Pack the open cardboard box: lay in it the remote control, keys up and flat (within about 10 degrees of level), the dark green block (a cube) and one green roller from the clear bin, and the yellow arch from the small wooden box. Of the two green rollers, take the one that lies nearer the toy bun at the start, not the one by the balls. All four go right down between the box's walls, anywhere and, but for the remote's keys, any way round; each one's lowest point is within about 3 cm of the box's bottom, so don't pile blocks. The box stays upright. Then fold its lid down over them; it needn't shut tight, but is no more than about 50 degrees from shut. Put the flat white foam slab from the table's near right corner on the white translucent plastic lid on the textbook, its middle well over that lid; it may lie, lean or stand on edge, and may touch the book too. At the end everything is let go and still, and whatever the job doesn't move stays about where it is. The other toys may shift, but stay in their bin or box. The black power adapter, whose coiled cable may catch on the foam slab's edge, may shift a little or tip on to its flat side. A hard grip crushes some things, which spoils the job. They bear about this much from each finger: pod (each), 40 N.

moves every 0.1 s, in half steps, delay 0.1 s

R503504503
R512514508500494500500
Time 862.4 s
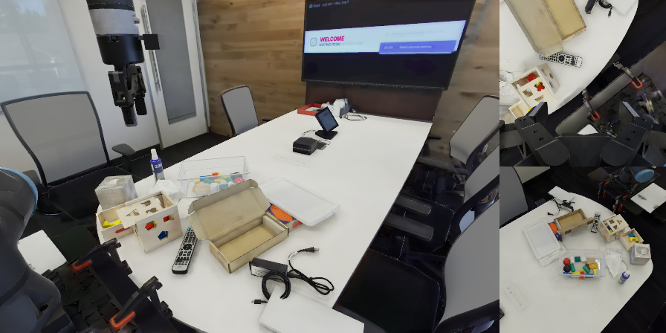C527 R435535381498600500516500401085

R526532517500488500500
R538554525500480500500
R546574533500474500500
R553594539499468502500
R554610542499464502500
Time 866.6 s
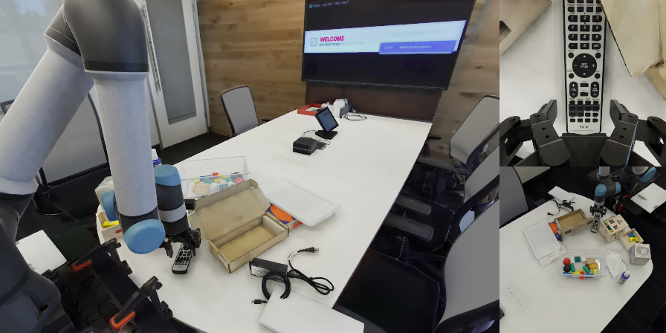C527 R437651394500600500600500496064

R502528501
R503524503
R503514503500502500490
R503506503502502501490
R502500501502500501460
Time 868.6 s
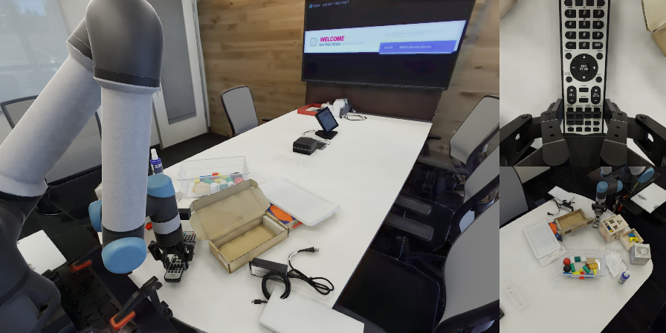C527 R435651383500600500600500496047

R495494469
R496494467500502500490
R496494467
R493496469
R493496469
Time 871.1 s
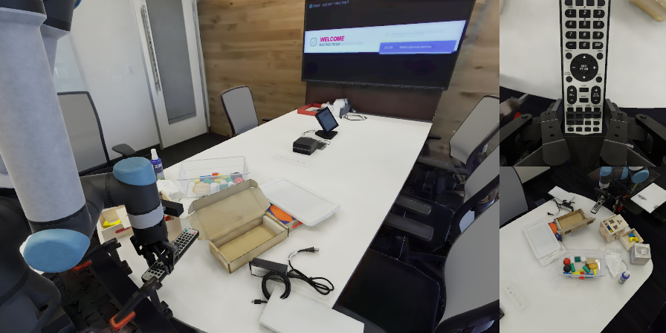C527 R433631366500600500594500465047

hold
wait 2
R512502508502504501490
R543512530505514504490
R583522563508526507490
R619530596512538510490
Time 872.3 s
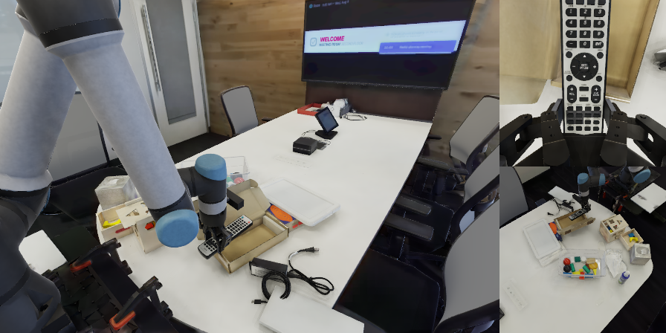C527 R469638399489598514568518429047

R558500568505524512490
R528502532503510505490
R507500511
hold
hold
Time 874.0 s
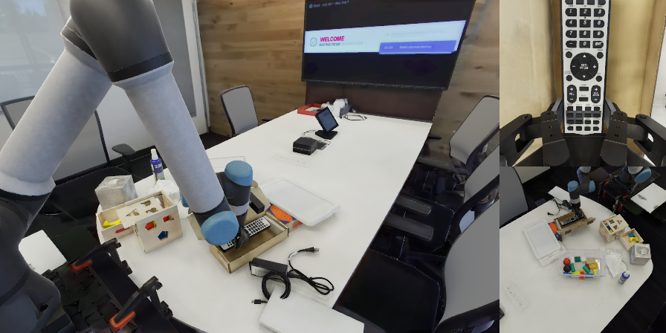C527 R476649407486597517560522423047

R502518501
R502514501
R501512503
R501510503500500500514
R502504501500500500507
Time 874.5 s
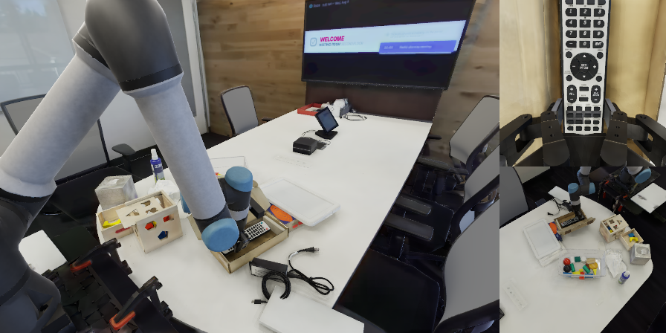C527 R476652407486597517560522423047

R502500501500500500507
hold
R502498501
R503496499
R503486497
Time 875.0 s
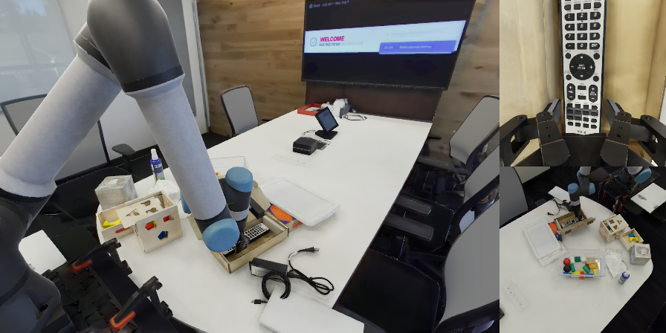C527 R476652407486597517560522423054

R506474495
R506466494
R506466494
R504466493
R504466493
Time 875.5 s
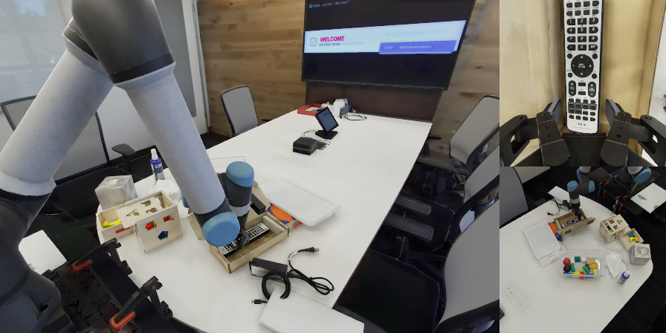C527 R477646407486597517560522423054

R504476493
R503488497
R501498498
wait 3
R510490516498502499500
R530464566494506498500
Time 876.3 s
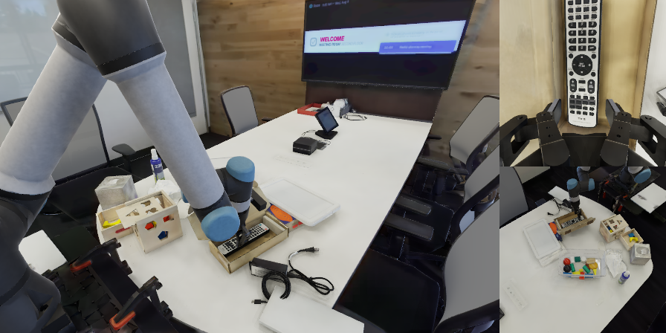C527 R478644406486597517559522423054

R551422633489512496500
R551378692485518493500
R532346713486520491500
R505346694488520492500
R491382636494514494500
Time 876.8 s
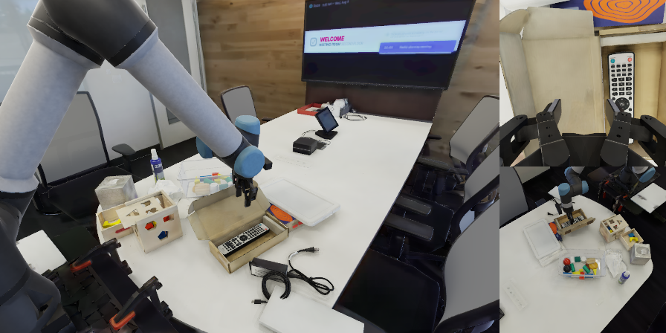C527 R486618444491599509550512414054

R490442566497506497500
R497482518
R501496503
hold
hold
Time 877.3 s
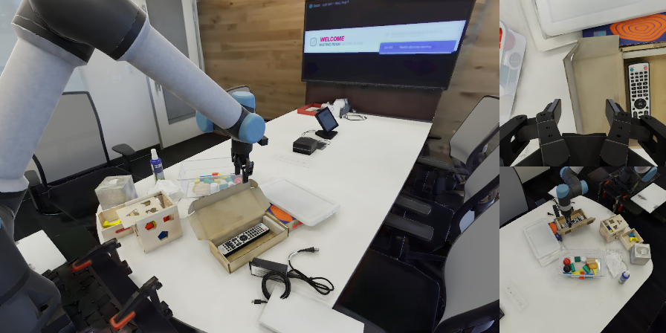C527 R485611452493599508548510413054

R500498508
R500502527496504499500
R499508556492508500500
R497516585487512500500
R488522605485514500500
R477528623482518498500
R461534632480518496500
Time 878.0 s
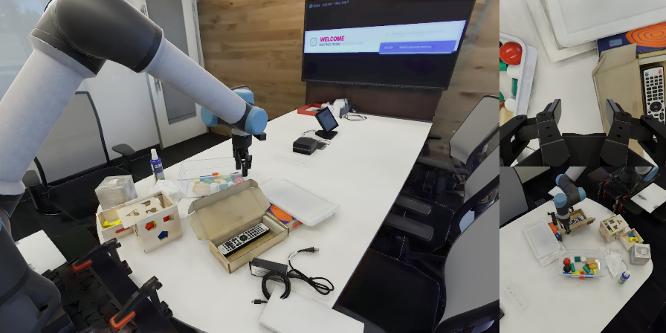C527 R484613468494600501541503409054

R447536636481520494500
R434538630481518492500
R426538624482520490500
R419538611482516490500
R421536593485516489500
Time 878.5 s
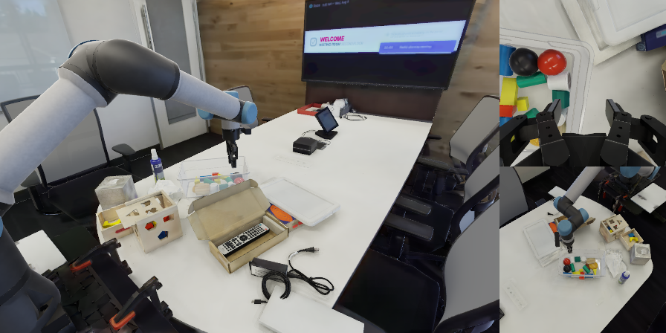C527 R469620499500599486525486404054

R427532574488512490500
R440528552492510493500
R461520532495506496500
R481514513
R493510502
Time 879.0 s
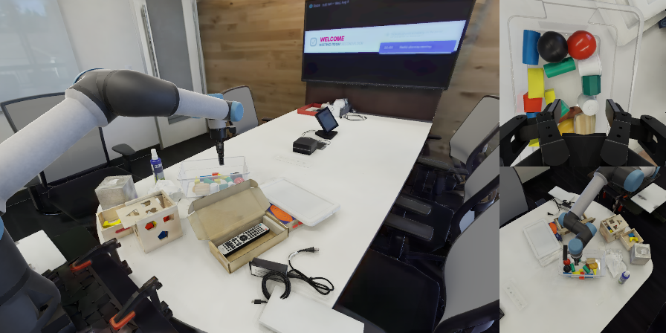C527 R458624511503598480518480404054

R496510499
R496510499
R498506499
R500504500
hold
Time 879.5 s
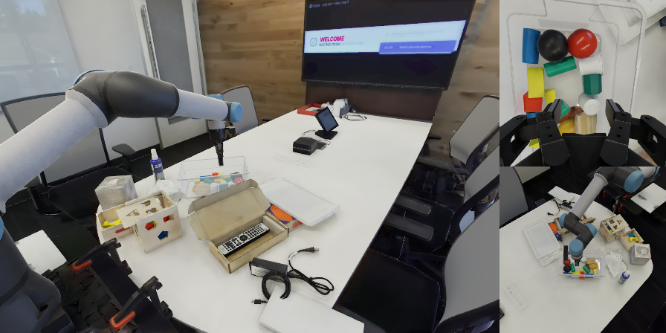C527 R458625511503598480517479404054

hold
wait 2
R499510496496500499500
R500520492492500498500
R501528490490500499500
R501530490490500499500
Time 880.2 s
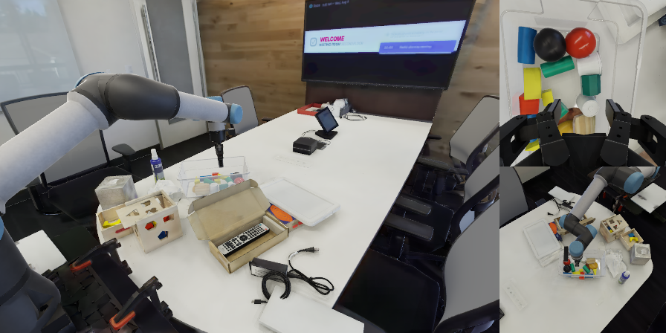C527 R458628510504597476517476405054

R501530490488500498500
R501526490490500497500
R501526490490500497500
R499528489490500499500
R500532487488500498500
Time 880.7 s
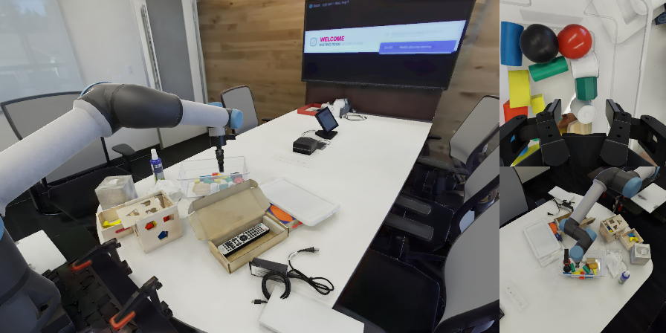C527 R458634507506595468517468407054

R500526492492500500500
R500526492494500498500
R500528492494500498500
R501532490492500498500
R500528492492500500500
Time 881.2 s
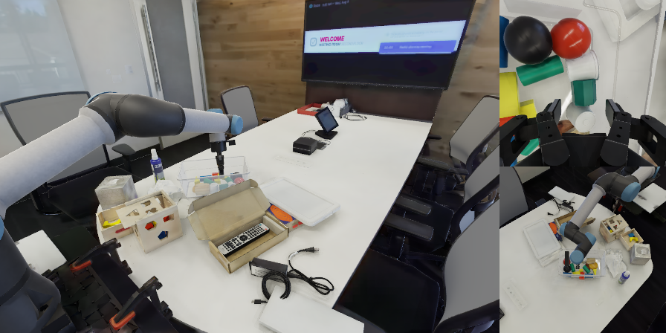C527 R458640505507593463516462409054

R500526494
R500526494
R502528494
R502530494498500499500
R502530492
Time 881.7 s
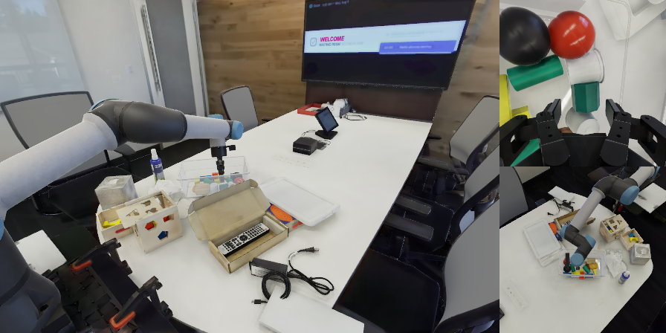C527 R458646504507592461516460410054

R502528492
R502522494
R501518496
R503514499
R501510503
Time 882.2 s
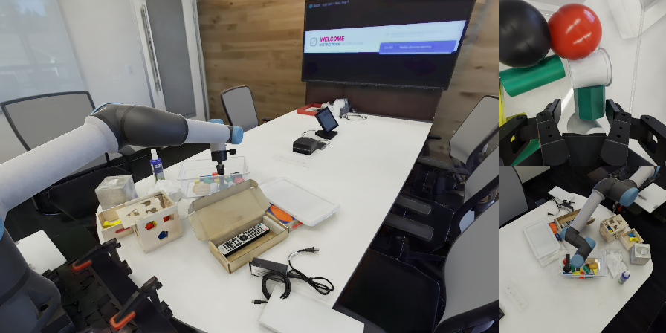C527 R458651503507591460516459410054

R500506513
R498504518504500501500
R495504524
R494502525506500502500
R497498516506500502500
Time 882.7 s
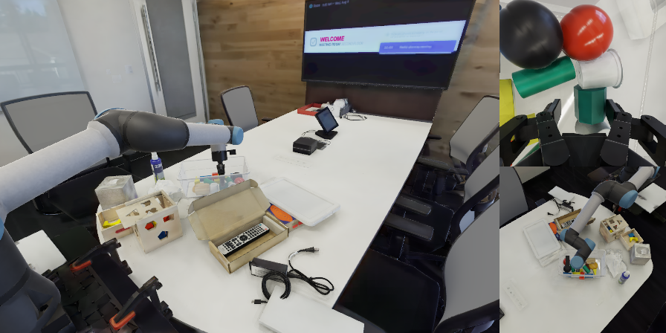C527 R458651507507592462517461409054

R499500504508500502500
R500498487506500502500
R503494484506500500500
R505494483506500500500
R505498489508500500500
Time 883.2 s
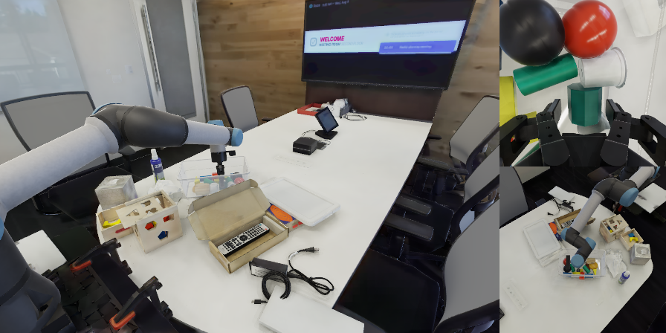C527 R457652506506594465517465408054

R506502495508502502500
R504504499506502502500
R506500502504502501493
R504496501502500501493
R504494499502500501460
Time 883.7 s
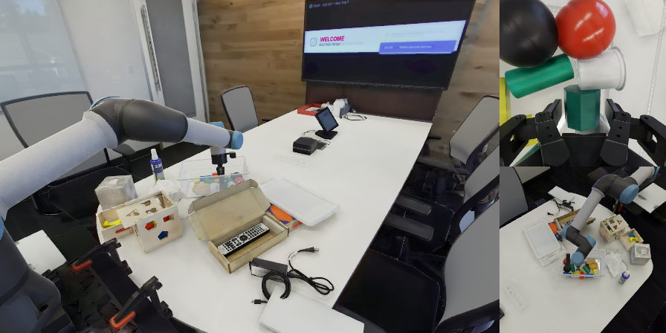C527 R458654505505595469517469407047

R503494499502500501460
R503492499500500500460
R503492499500500500461
R503492499500500500461
R503494499502500501461
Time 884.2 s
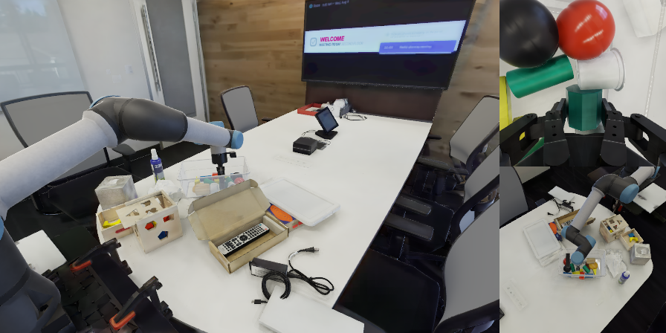C527 R458654505505595469517468407039

R501482503
R503470503
R503462505
R502460507
R500460506504500499490
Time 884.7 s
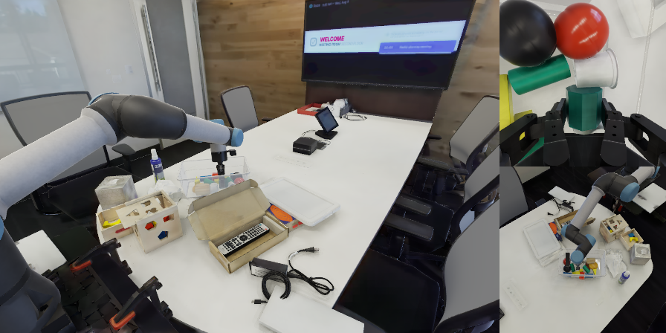C527 R458650505505595469517469407039

R501458509506500500490
R501458511510500501490
R500458513512500502490
R500460513512500502490
R501460511512500502490
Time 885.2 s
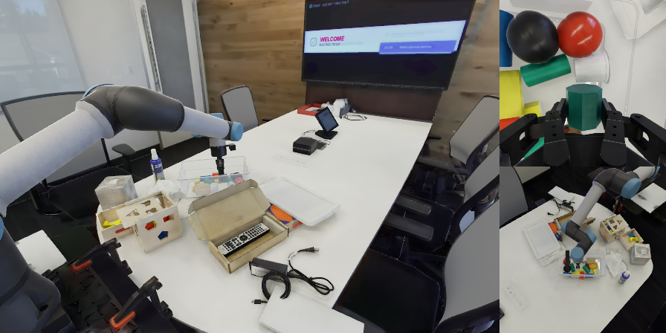C527 R458643506504597475518475405039

R502472507508502500490
R503482503
R503490503
R503490503
R501492503
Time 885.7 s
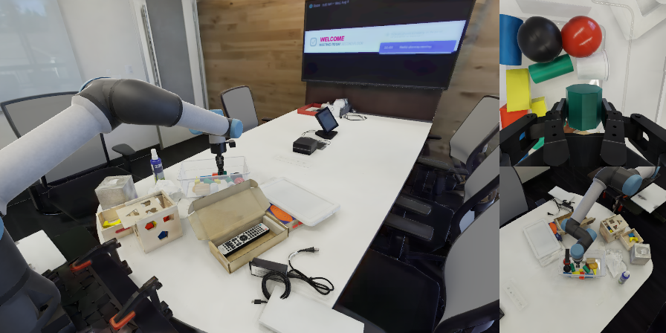C527 R458640507504597478517478404039

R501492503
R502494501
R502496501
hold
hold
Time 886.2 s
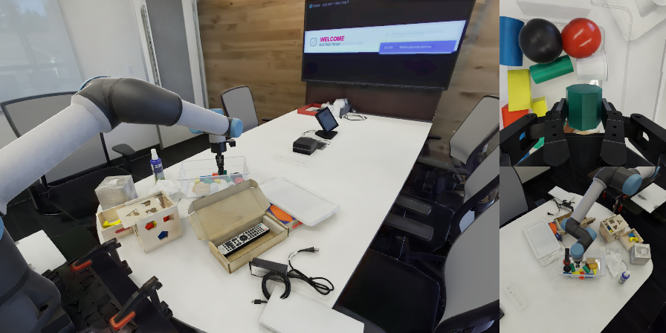C527 R458639507504598478517478404039

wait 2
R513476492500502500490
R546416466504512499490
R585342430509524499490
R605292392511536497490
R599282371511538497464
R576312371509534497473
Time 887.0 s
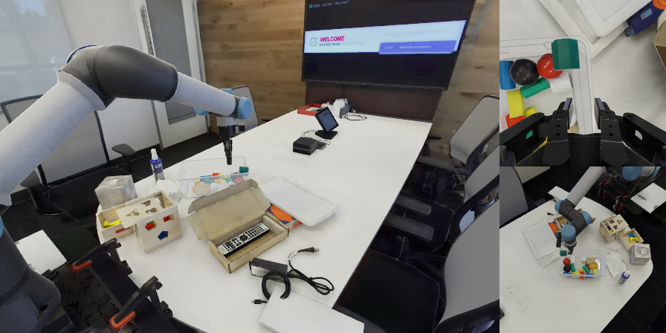C527 R474606491502599484498484401019

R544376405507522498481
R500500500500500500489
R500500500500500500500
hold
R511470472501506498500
